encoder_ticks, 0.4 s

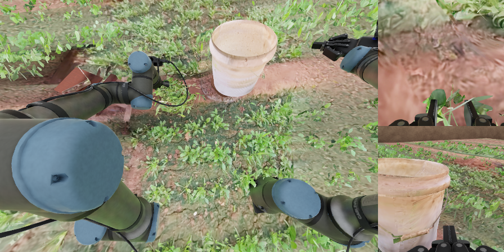R joints -125 -105 -106 -50 160 -80, 529 -552 315, 60 74 -31, 78 -63 0, 1. L joints -98 -109 -114 -29 90 2, 586 116 82, 33 -6 -94, -18 -98 0, 35. Camera 70 -10 775, 37 -1 -93, -11 -99 -3
631,852,842,1483,3870,1139,1,938,802,757,1723,3073,2075,35

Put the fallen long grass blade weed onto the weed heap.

631,852,842,1483,3870,1139,0,933,894,767,1624,3075,2070,35
